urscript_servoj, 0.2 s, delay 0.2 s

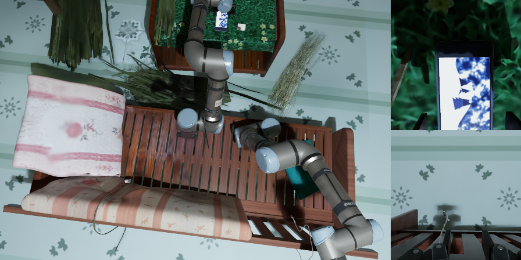R joints 112 -117 -32 -114 87 22, -671 -353 491, -13 0 -99, 0 100 0, 41. L joints -90 -117 -70 -82 91 0, 685 104 227, 1 1 -100, -1 -100 -1, 88. Camera -464 137 1750, 25 3 -97, 12 -99 0
servoj([1.9580, -2.0471, -0.5619, -1.9863, 1.5238, 0.3786]) # right
rq_move(137) # right
servoj([-1.5785, -2.0455, -1.2287, -1.4302, 1.5812, -0.0069]) # left
rq_move(0) # left

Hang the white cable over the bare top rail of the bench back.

servoj([1.9595, -2.0355, -0.5669, -1.9796, 1.5200, 0.3774]) # right
